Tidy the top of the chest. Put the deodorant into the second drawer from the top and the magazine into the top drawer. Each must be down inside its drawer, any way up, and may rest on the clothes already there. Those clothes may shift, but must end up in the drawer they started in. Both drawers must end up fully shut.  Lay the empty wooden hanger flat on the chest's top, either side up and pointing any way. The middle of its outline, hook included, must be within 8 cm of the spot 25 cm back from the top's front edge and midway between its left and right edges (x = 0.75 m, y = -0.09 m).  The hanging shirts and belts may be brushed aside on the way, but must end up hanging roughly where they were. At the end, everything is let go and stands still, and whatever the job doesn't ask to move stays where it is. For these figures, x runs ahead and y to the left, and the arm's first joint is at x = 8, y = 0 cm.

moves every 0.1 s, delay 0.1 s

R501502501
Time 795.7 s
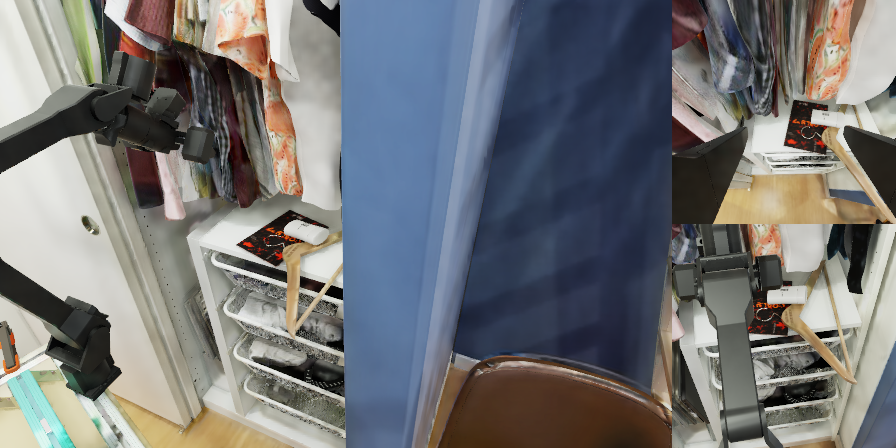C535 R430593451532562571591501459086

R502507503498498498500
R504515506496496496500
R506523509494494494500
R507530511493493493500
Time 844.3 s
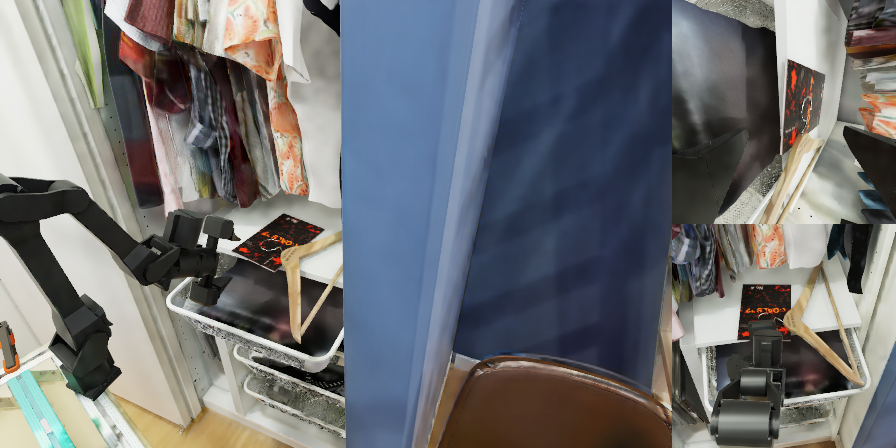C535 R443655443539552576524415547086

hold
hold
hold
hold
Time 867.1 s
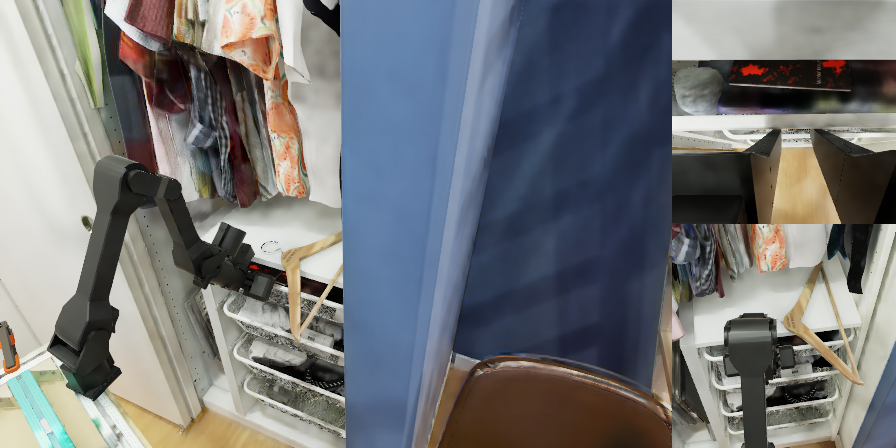C535 R444691456526579556591499459026

R503499506
R503499506
R502499506
R502499506502500500500
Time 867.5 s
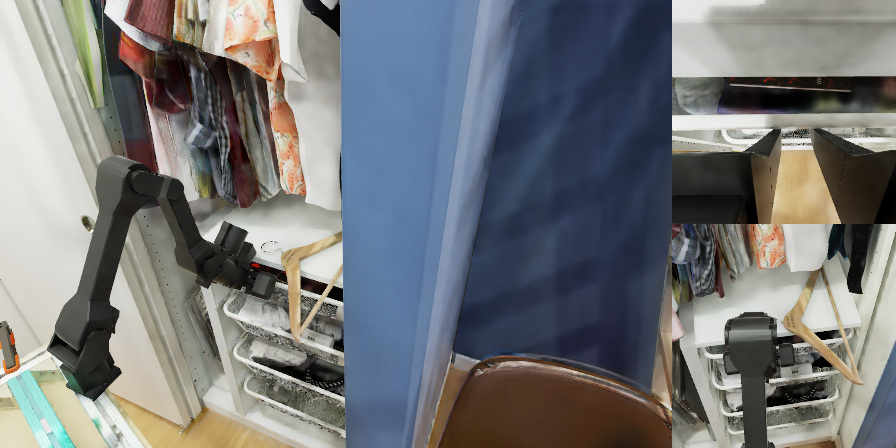C535 R445691458526578557591500459026

R502499506
R502499505
R502498505
R501498504
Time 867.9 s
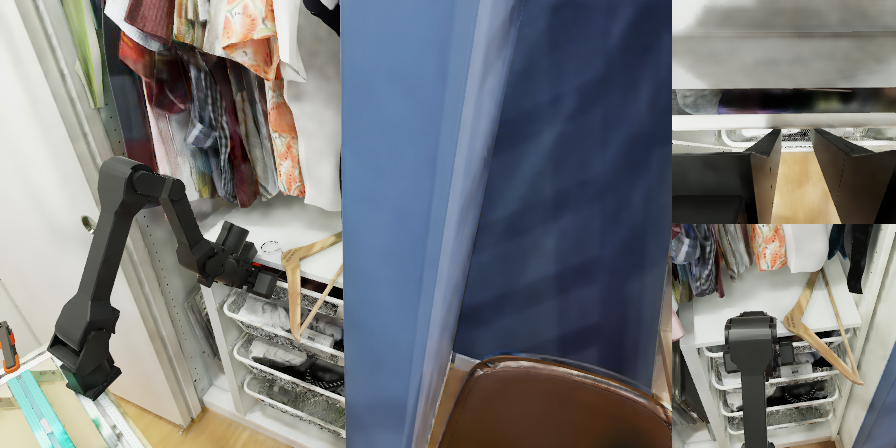C535 R446691459525578557591500459026

R501498504
R502498504
R502498503
R502497503
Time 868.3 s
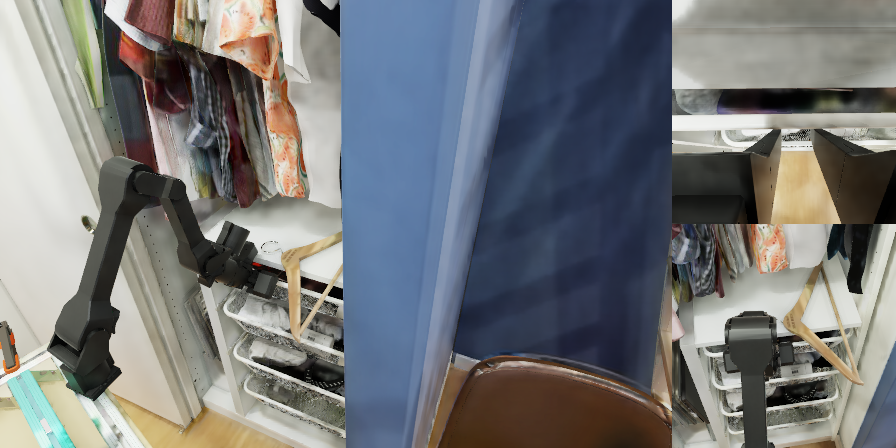C535 R446692459525578557591500459026

R502498503
R501497503
R501498503
R501498503
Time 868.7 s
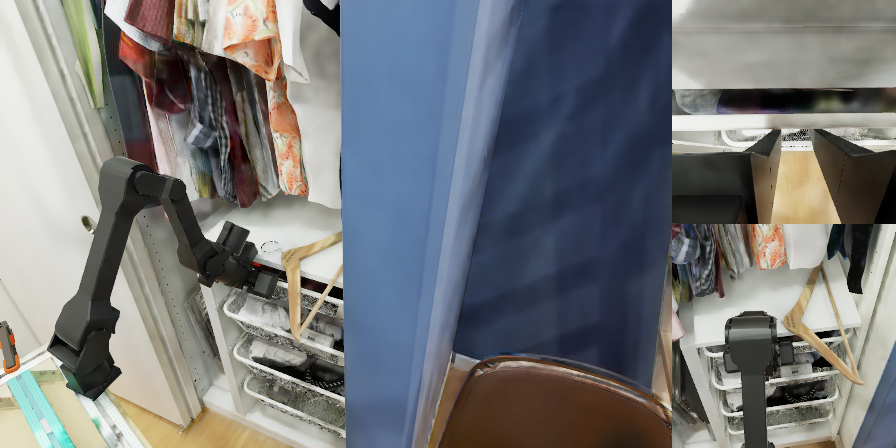C535 R446692460525578557591500459026

R501498503
R501498503
R496480491501500499540
R490464480500500500540
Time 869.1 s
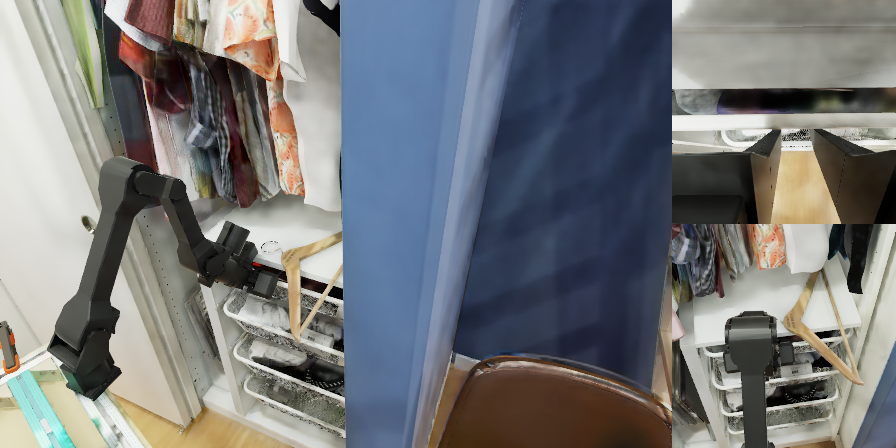C535 R445691459525578557591500459033

R490457473499499500539
R491461469497499501518
R498475476497500501505
R504488484
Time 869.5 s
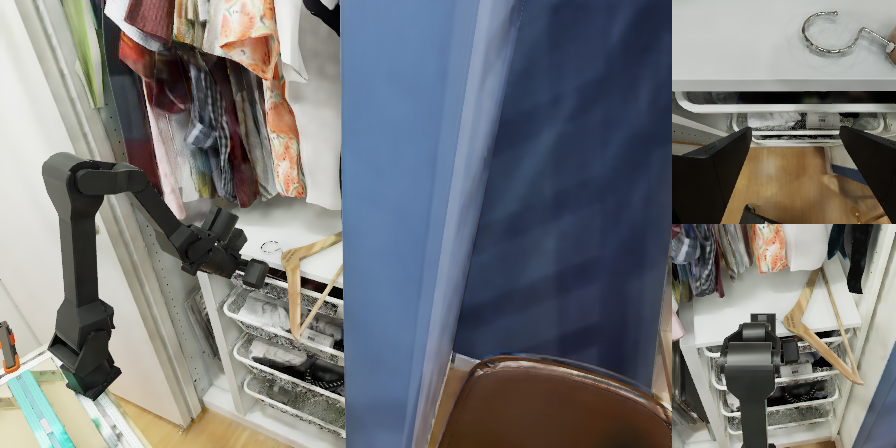C535 R443675450525579556591500459079

R507493489
R507493489499500501500
R507493489
R507493489
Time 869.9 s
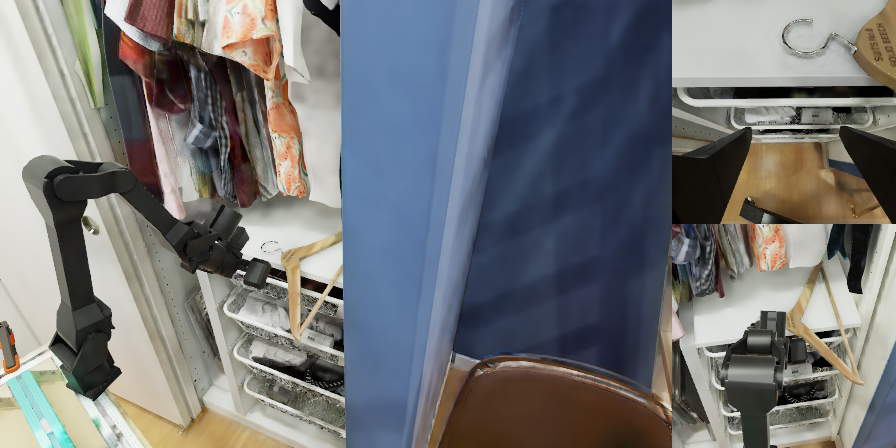C535 R445671445524580555591501459079

R507493490499500500500
R507494490
R508494490498500501500
R509493489
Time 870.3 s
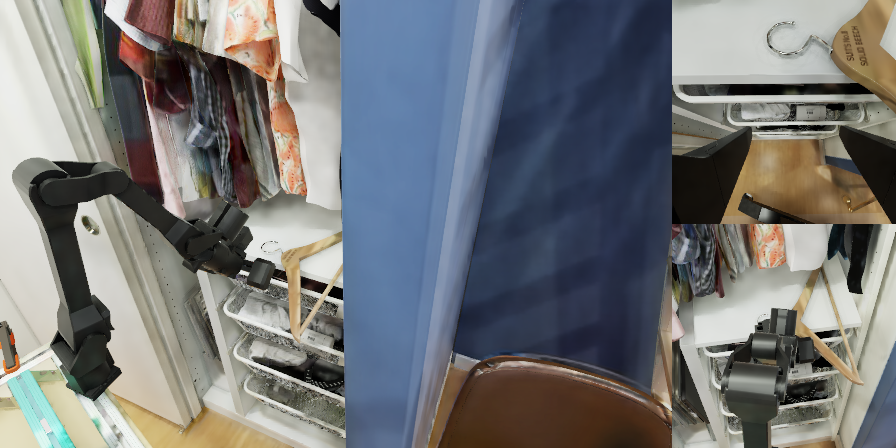C535 R449668441524581554591500459079

R508493490
R508494489
R508493489499500501500
R509493489
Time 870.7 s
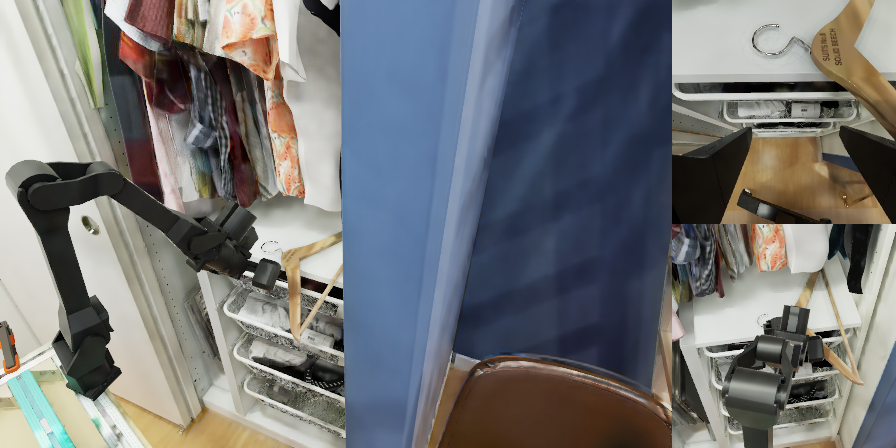C535 R452666437523581553591501459079

R505496494
R505496494499500500500
R506495491
R509493488498500500500
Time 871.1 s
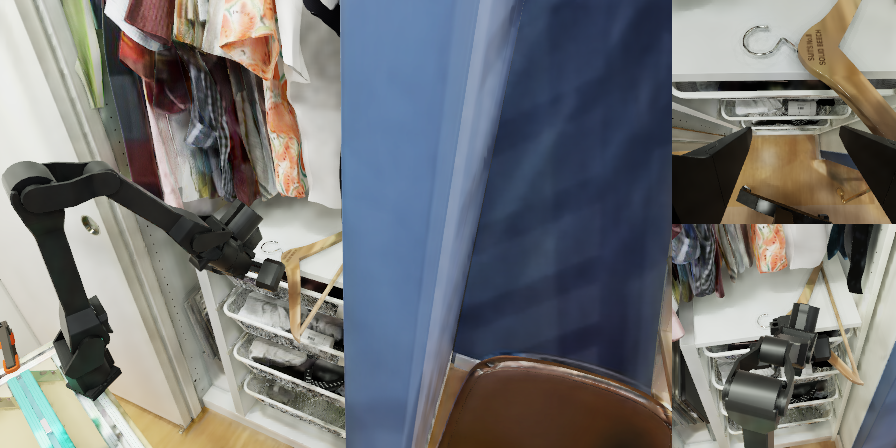C535 R455664435523582552591501459079

R508494489
R508494490
R508494490499500501500
R508493489
